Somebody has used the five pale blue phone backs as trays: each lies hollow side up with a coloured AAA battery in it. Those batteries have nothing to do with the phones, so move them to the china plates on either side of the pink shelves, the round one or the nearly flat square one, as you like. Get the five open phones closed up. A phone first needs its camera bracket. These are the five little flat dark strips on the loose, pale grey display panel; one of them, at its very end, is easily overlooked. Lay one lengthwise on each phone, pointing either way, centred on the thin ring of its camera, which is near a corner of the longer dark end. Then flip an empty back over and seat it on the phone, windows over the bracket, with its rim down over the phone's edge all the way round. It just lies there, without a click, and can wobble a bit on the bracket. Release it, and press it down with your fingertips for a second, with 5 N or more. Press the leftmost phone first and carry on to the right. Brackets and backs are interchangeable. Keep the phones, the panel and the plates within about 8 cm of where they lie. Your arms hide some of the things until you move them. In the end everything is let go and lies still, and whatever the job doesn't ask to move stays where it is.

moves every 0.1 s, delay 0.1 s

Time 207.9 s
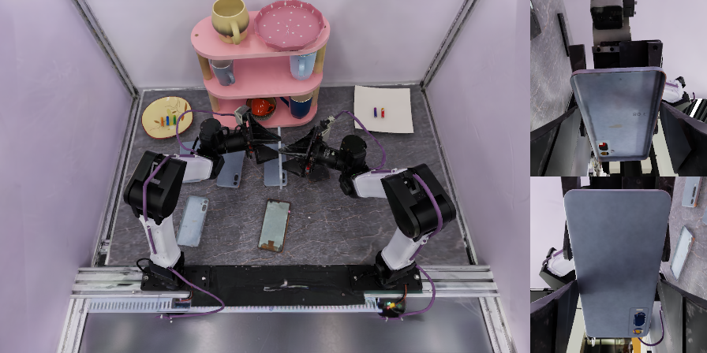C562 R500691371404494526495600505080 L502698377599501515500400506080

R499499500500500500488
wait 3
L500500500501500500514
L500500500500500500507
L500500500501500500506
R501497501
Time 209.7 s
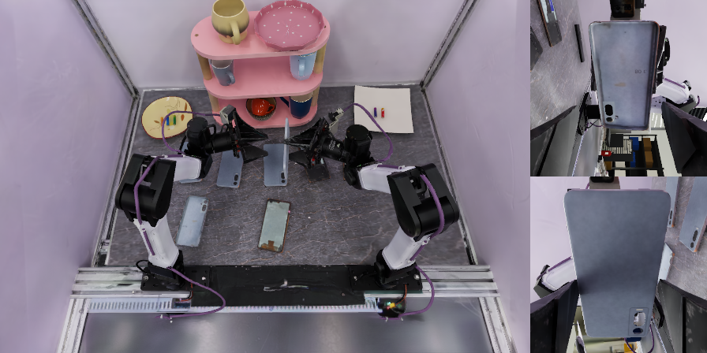C562 R504694383407505537508599506080 L491702382596508525507400504085

R496518536504516476490 L474521521505480520500
R500524531503515473490 L471526517505482523500
R504527528502514472490 L470529514504483525500
R507530523501512470490 L468531508503485527500
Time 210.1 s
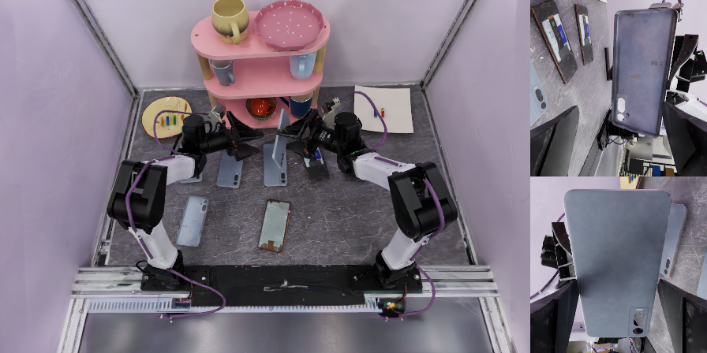C562 R502697392415522549530595509080 L484709387588524541525403503085

R510532519501510469490 L466530505503487528500
R512534515500508469490 L464529500502489529500
R514537511500507468490 L461529496501491529500
R517538508499505468490 L460528491501493530500
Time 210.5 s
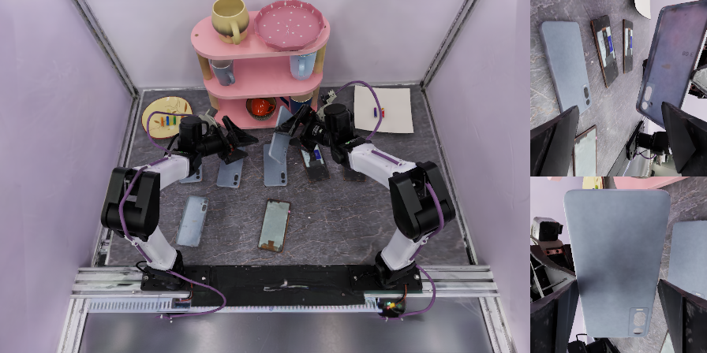C562 R503703397428542555555583509080 L475717388575544549548412505085

R518536505499504468490 L459526488500495530500
R520533503499503468490 L458524484499498530500
R521531502500502468490 L457523480498499530500
R523529500499500468490 L456521477497501530500
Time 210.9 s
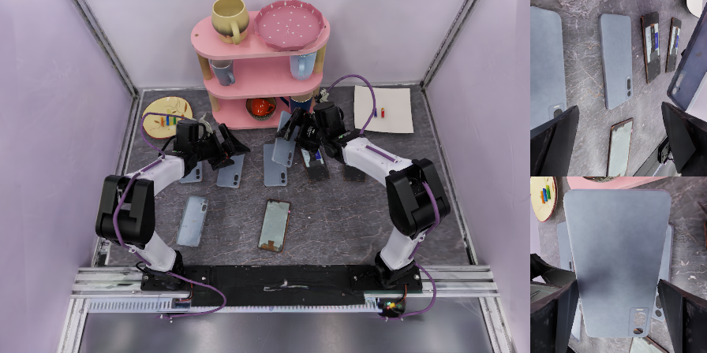C562 R507710398444560557576564508080 L464725383560563549569428508085

R524528499499500468490 L456517474497503530500
R526527498499499468490 L456515471496505529500
R527525496499498468490 L455513469495506529500
R528523495498497468490 L455510467494507528500
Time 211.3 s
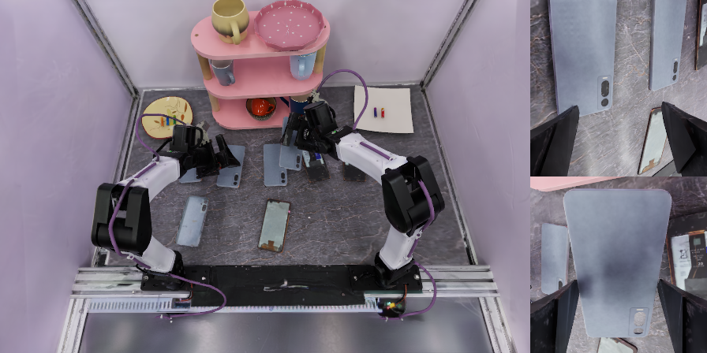C562 R512717397461574555591541510080 L452730376544579544585448507085

R528520495498496468490 L456508465493508528500
R529518494498496468490 L456506463493509527500
R530517493497495468490 L456504462492510527500
R531516492496495468490 L456503461491511526500
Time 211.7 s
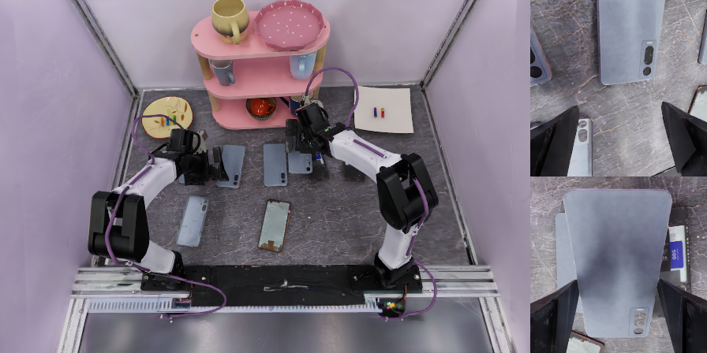C562 R518721396479583552598515515080 L441732366528590535595470501085

R530514493496494469490 L458503460490511524500
R525510495497496476490 L467502468492508519500
R522515496496497480490 L472505471492507517500
R520518498496498484490 L476508473493506515500
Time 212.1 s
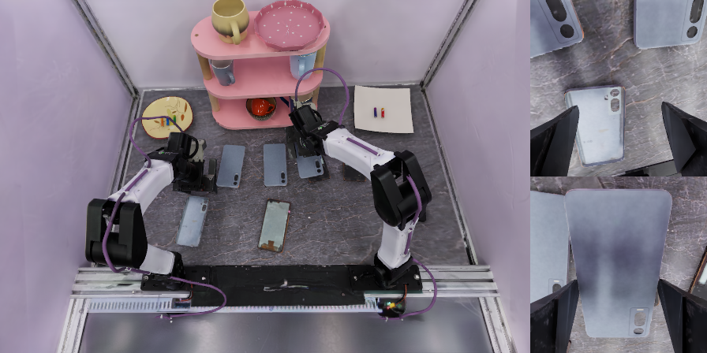C562 R523724394494587549597494522080 L432732359514596526599487493085

R516517500496498487490 L480509476494505513500
R513518501496499491490 L485511478495503510500
R510516503496500495490 L489511482497502508500
R508515505497501497490 L492510486498501506500
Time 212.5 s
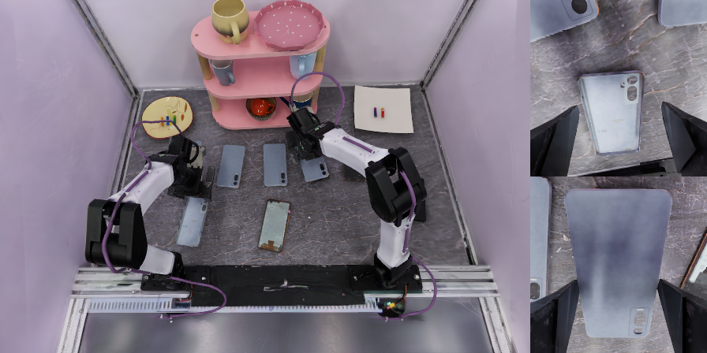C562 R526729393500589545596487526080 L428735354506598521599496491085

R507514505497502498490 L494509489499501505500
R507513505497502499490 L495507494501501504500
R507512505497502501490 L495507494501501504500
R506511505497502501490 L496506494501501504500
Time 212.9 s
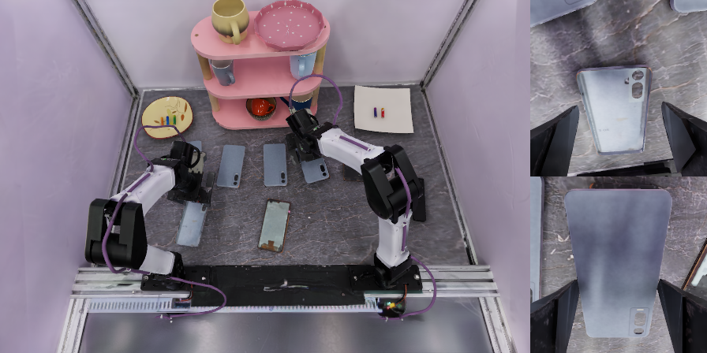C562 R526733393501591542595487527080 L427737352504598519599498490085

R505510505497502501490 L497505495501501503500
R504510505498502501490 L497504496501500503500
R503508504 L496504496
R504507504498502501490 L496503495
